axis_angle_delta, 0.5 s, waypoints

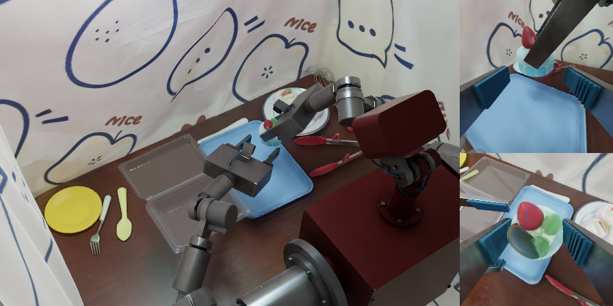R 491 -107 167, 52 26 -81, 43 -90 0, 59. L 466 -57 150, 43 -87 -26, -90 -44 0, 74. Camera -305 516 1274, 54 -34 -77, -53 -85 0

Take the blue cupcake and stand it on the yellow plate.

right position: 0.0 -0.2 -0.2; rotation: -0.70 0.65 0.30 0.3; gripper: 5.5
left position: 2.0 -3.9 0.1; rotation: -0.16 -0.98 -0.11 0.5
